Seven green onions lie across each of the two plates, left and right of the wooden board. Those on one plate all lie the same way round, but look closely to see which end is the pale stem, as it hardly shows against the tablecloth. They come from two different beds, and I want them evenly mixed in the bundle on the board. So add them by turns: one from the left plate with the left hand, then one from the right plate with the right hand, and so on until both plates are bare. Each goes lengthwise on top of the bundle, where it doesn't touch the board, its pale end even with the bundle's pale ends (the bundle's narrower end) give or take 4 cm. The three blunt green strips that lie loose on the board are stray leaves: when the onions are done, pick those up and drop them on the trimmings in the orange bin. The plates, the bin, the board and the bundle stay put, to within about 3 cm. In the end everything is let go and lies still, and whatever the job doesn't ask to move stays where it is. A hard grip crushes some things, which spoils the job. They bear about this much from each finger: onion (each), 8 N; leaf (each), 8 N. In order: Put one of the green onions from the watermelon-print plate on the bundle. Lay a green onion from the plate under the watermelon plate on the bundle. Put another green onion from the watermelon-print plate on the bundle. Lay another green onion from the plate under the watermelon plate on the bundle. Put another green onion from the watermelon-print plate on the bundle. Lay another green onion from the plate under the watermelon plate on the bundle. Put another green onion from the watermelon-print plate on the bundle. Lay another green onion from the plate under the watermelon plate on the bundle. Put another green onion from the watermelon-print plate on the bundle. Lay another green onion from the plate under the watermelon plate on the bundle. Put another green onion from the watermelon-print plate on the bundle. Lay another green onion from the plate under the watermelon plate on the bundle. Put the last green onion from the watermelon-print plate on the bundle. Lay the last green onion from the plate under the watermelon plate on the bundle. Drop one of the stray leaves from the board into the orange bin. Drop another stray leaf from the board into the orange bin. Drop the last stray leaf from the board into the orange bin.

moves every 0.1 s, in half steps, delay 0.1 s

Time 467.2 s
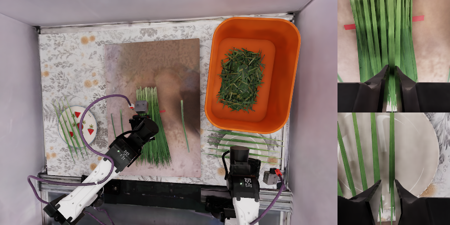C599 R545709186541591497488503401021 L450699221500594535600498505007

hold
hold
hold
hold
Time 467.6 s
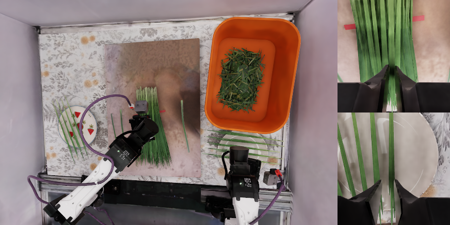C599 R546709186542591497488503401021 L450699221500594535600498505007

hold
hold
hold
hold
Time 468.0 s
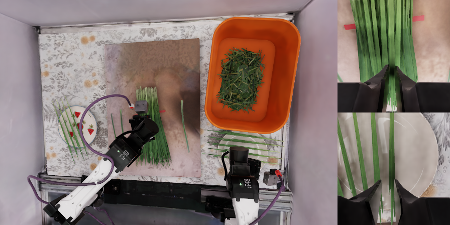C599 R546708186542591498488504401021 L450699221500594535600498505007

hold
R499522490488500501500 L498514498496500504500
R498544482476500500500 L498528496493500507500
R498544482476500500500 L498526496493500507500
R498536484482500500500 L498522496494500505500
R499514494492500501486 L498508498496500502515
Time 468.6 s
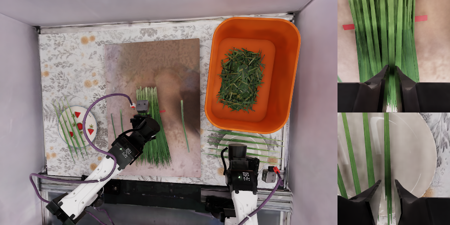C599 R545713184542590490488494401021 L450702221498594533600501505007

R500504500498500500486 L500500498498500500515
R500502500498500500490 L500500498498500500512
hold
hold
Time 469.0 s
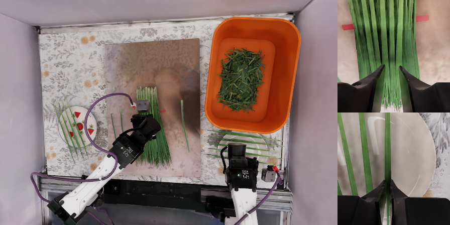C599 R545713184542590490488494401006 L450702221498594533600501505021

hold
hold
R501486506506500501500 L500484500502500498500
R499470512514500501500 L502466502505500493500
R499434514518500500500 L502432504507500493500
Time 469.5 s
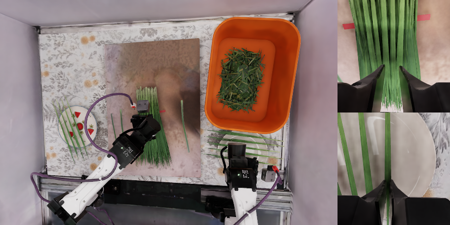C599 R545713184542590490488494401006 L449702220497595532600502505021

R500398516520500500500 L501398506509500491500
R455378516516482500500 L450388505511496491500
R413376510510464499500 L396394502513490491500
R361408499500444500500 L339426494510486495500
